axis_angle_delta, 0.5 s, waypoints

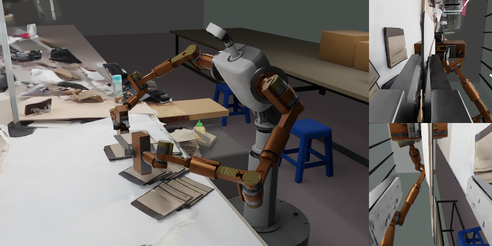R 732 -77 215, -6 100 -5, 0 -5 -100, 41. L 766 138 228, 17 -98 -12, -2 -13 99, 1. Base. Head -8 57. Camera 1058 1574 862, -33 -88 -34, -94 35 0

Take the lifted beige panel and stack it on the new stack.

right position: 0.0 0.8 0.1; rotation: 0.95 -0.21 -0.22 0.4; gripper: 3.4
left position: 0.0 0.0 0.0; gripper: 0.0
